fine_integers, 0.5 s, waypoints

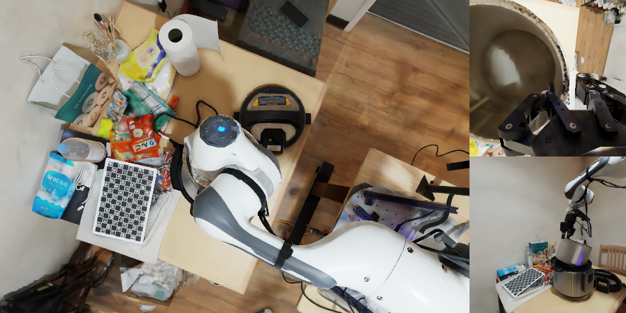R 613 22 399, -3 42 -91, -5 91 42, 44. Camera 576 -73 1238, 1 -3 -100, -91 -41 0
61338,2231,39932,822,-30519,-6748,4400

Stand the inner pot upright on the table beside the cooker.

62317,2278,37910,-2765,-31299,-2670,4417
